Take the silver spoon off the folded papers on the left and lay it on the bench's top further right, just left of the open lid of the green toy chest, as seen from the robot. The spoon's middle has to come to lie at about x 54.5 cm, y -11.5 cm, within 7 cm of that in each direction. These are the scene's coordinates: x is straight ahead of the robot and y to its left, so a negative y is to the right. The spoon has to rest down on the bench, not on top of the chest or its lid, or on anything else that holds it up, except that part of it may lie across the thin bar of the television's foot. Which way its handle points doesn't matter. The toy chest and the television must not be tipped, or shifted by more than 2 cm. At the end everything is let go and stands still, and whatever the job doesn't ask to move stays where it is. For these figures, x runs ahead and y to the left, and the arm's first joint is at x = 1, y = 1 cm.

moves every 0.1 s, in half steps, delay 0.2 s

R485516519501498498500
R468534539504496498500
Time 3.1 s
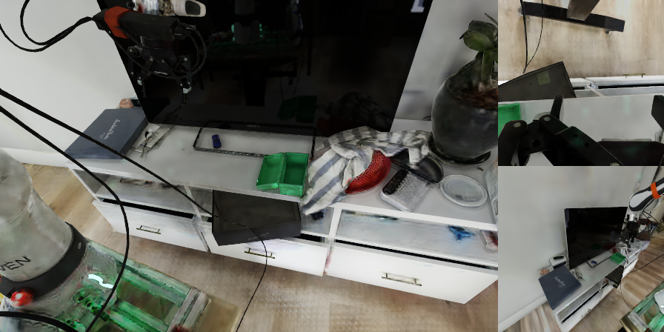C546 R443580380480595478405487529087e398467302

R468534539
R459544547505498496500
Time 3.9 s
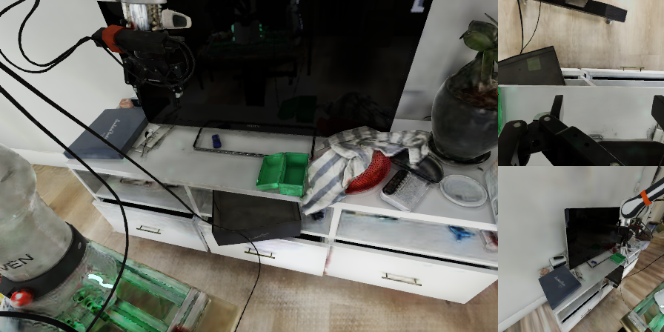C546 R433591392484597480403489522087e400468310

R459544547
R458546548504500498500
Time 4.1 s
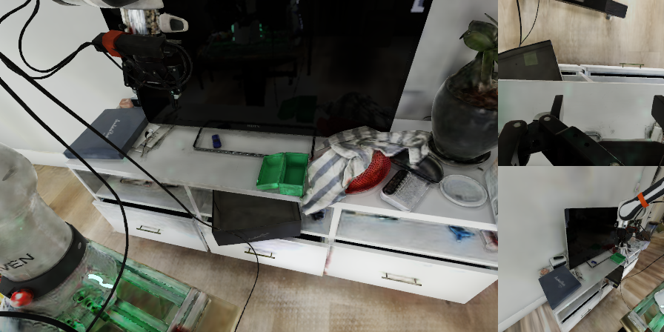C546 R430594396485597482403489521087e400468313

R458546556507500498500
R453550565508500496500
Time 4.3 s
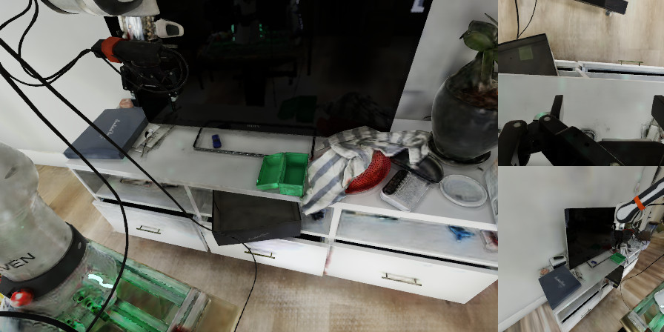C546 R428597399486597482402490519087e401468316

R462540554507500498500
R460542555
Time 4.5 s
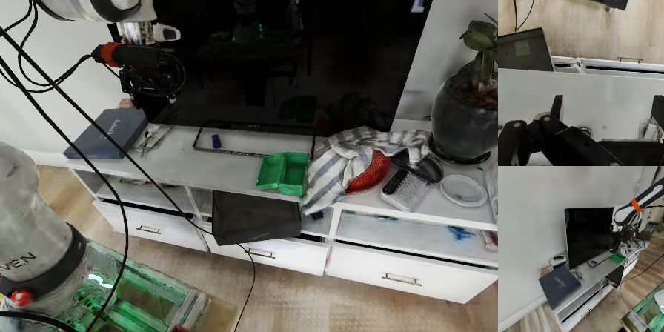C546 R424601403488598484402490518087e401469320

R458544561506500499500
R454550570507500498500
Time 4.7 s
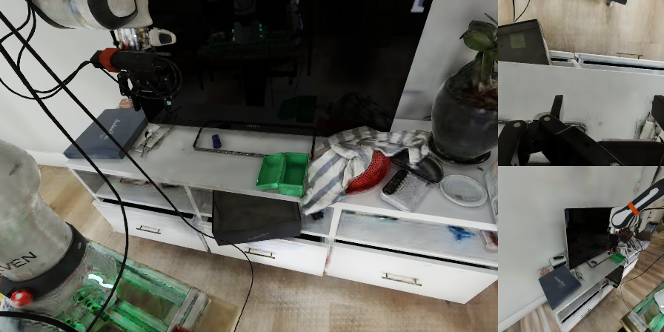C546 R422603405488598485402491517087e401469322

R462542556
R461546558504500498500
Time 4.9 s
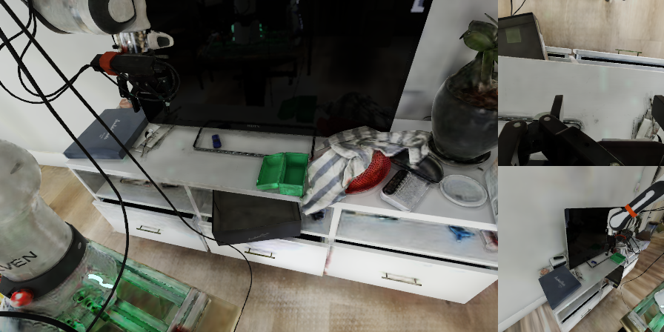C546 R418607410489599487402491515087e402470327

R460548562505500496500
R455552569506498495500
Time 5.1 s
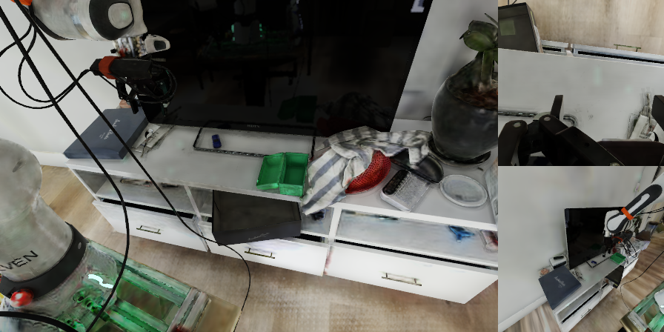C546 R415610413490599487401492514087e402471330

R465542556505498496500
R463544558505498496500
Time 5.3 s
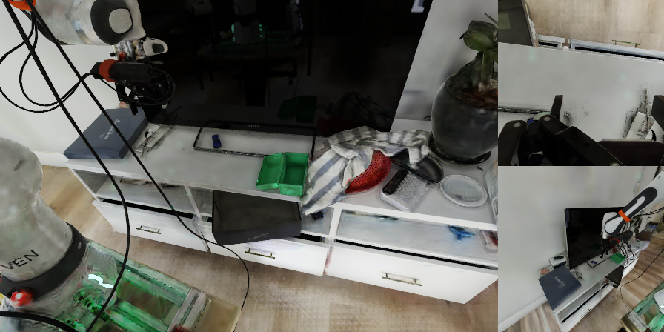C546 R411614418490599489401492513087e402473335

R465548562506498495500
R461552568505498494500
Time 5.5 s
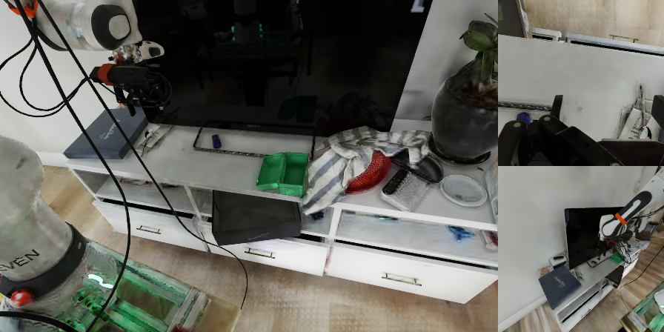C546 R408617421491599490401492512087e402475339

R468544556504498495500
R465546559504498495500
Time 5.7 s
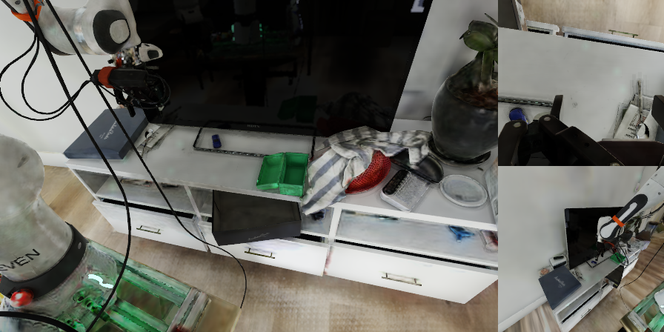C546 R406619424492599491401493511087e402476342

R464550563506498495500
R459554570508496493500
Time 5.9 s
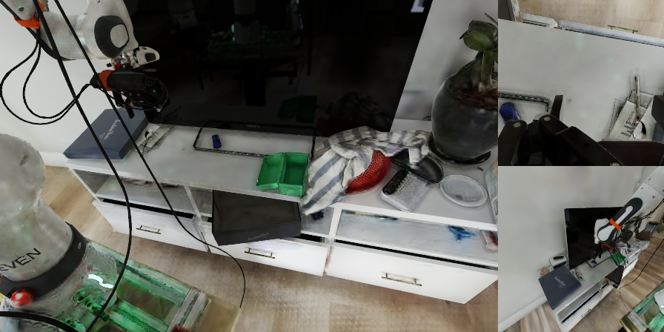C546 R402623428493599492401493510087e402479347

R466544557505498494500
R463548558504498495500
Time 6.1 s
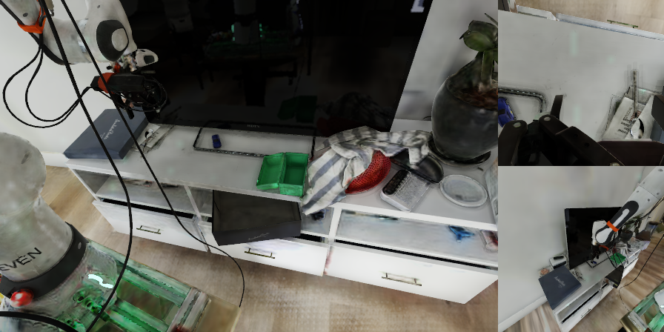C546 R399627433494600494400494508087e401482351

R463550562506498495500
R463552568506496495500
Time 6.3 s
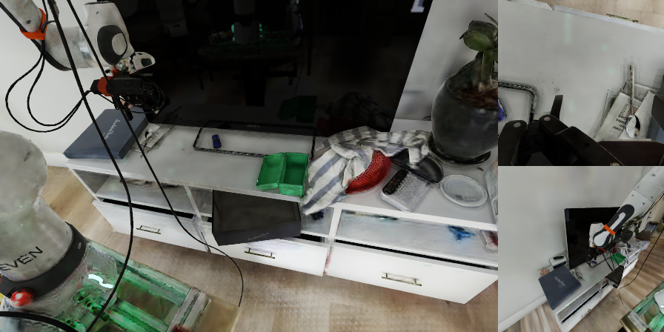C546 R396630436495600495400495507087e400484355

R469544557506498495500
R474542553504498495500
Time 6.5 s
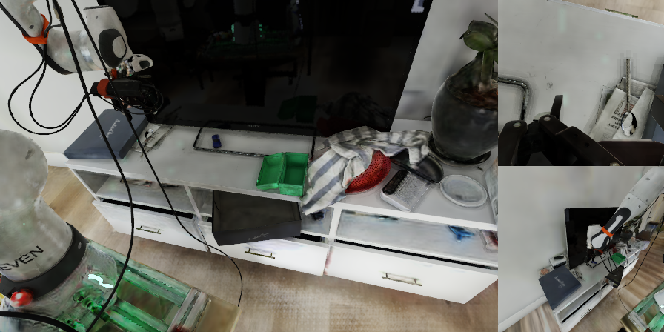C546 R393632439495600496400496506087e400486357

R481536548504500495500
R485532546504500495500
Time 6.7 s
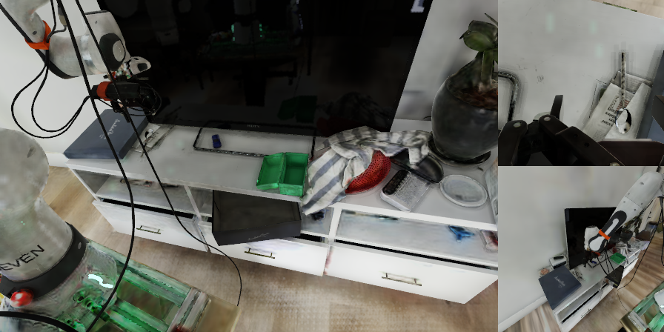C546 R389636443496600497400496504087e399490361

R487528540505500494500
R489524534504500495500
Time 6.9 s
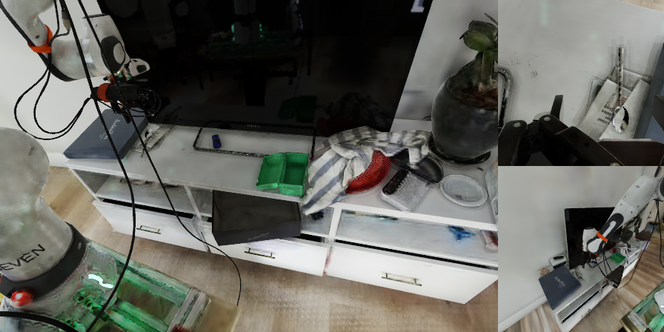C546 R388638445496600497400496504087e398492363

R493520530504500495500
R495518526
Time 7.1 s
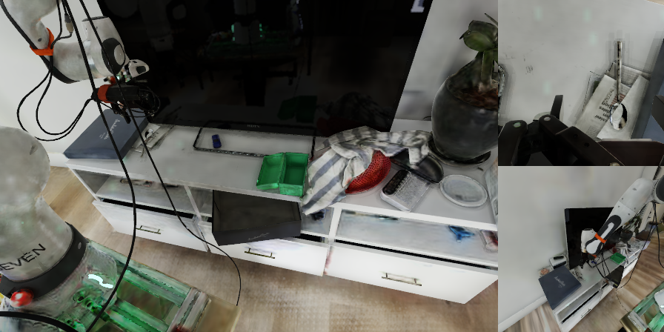C546 R387640447497600498400497503087e397494365

R497516523
R497514523504500495500
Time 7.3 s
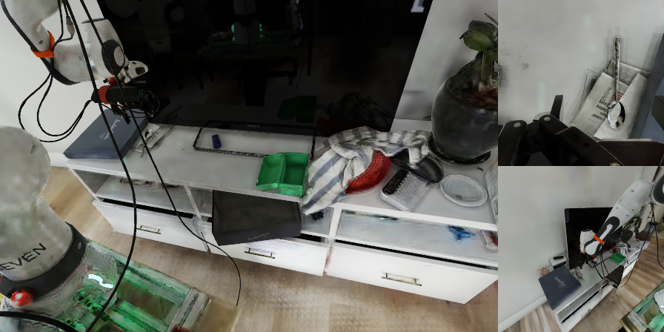C546 R385641449497600498400497503087e396495367

R496514522
R498512519
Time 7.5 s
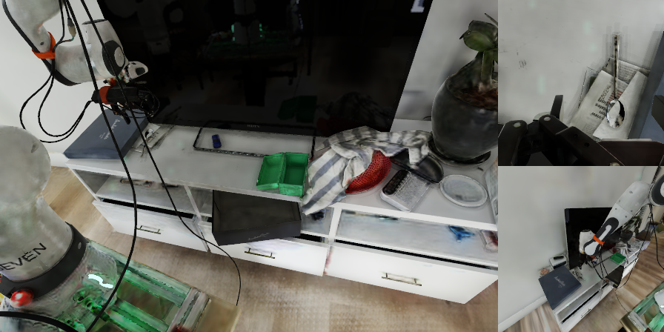C546 R385642450497600498400497502087e396496368

R501508516
R504506511
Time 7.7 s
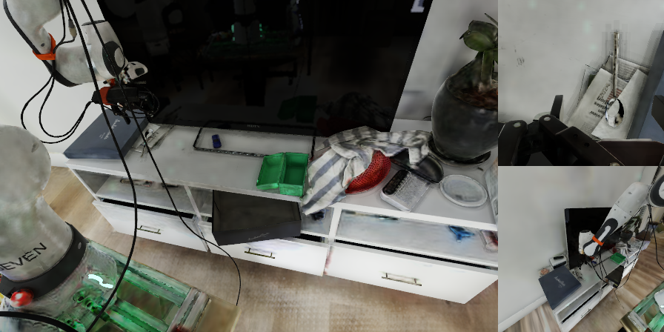C546 R384643451498600499400498502087e396497368

R507504510
R507502508
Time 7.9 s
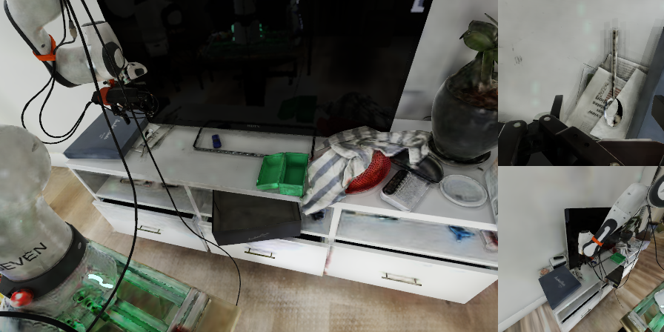C546 R384643451498600499400498502087e395498369

R506502509
R505502506
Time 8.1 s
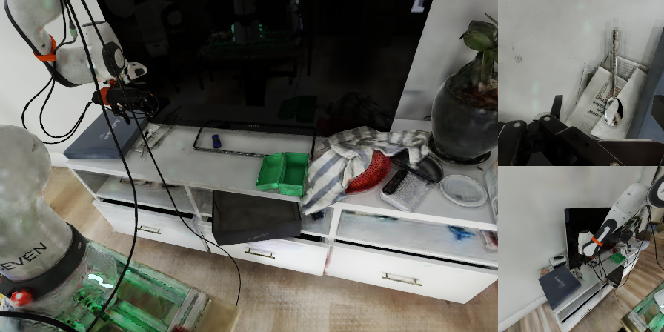C546 R384643452498600499400498502087e395498369

R502502504
hold
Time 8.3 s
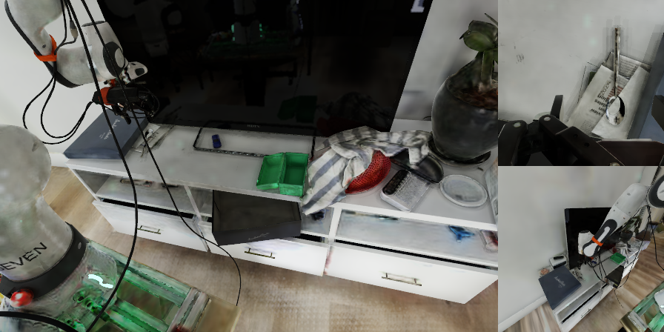C546 R384643452499600499400499502087e395498369

hold
hold
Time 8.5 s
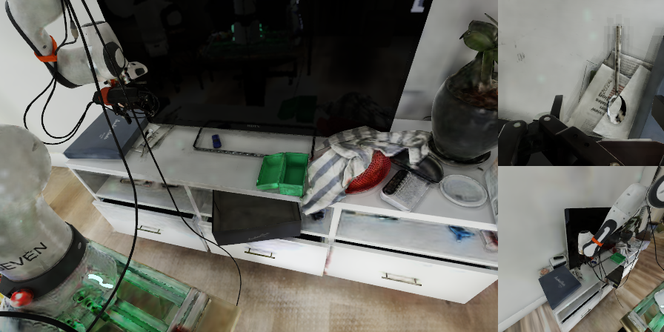C546 R384643452499600500400499503087e395498369

hold
hold
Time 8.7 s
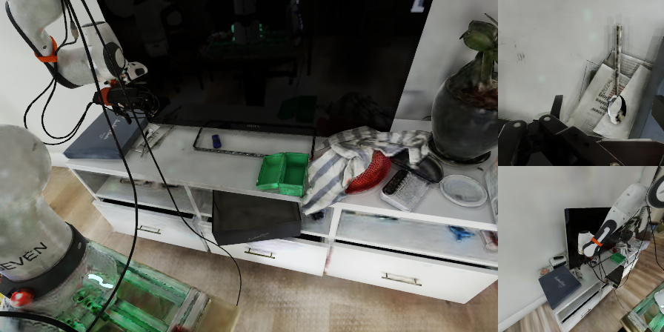C546 R384644452499600500400499503087e395498369

R488524486502498501460
R475546471502496501460
R476546469500496500460
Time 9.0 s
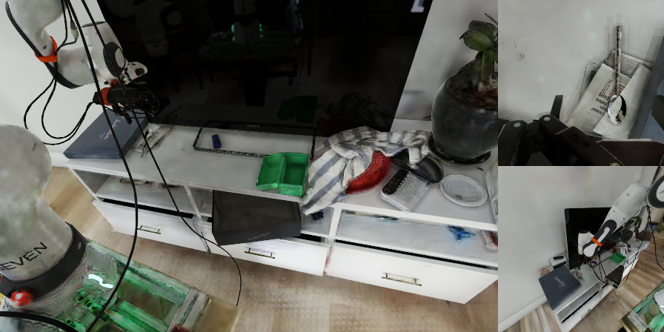C546 R384644453499600500400499502085e395499369

R473558459500496500460
R473564459500496500460
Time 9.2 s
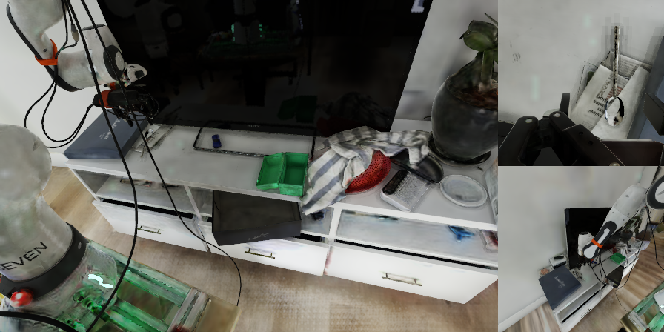C546 R382648451499600500400499501065e394500370

R479560461500496500468
R482562464500496500478
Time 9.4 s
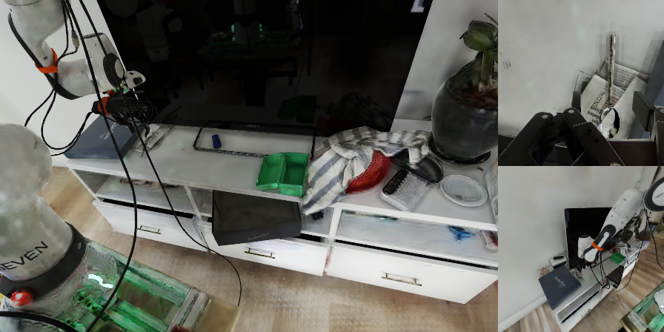C546 R380652449499600501400499500046e393502372

R487560470500496500487
R491554476
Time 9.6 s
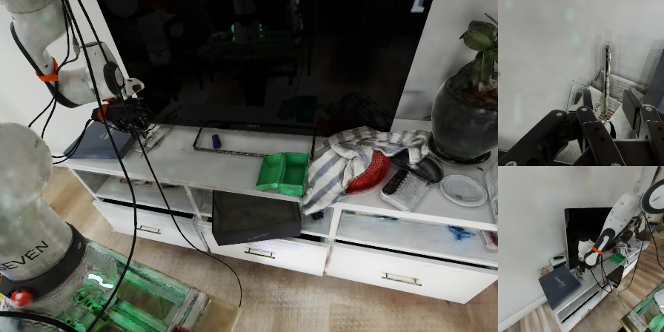C546 R378657446499600500400499499027e392504373

R495546481
R497530488
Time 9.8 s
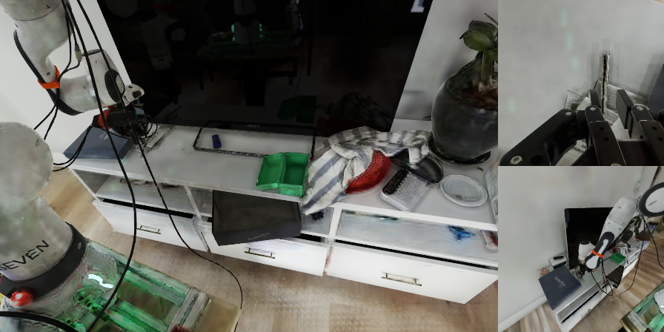C546 R377662445499600500400499498024e391507375

R498524493
R500520497
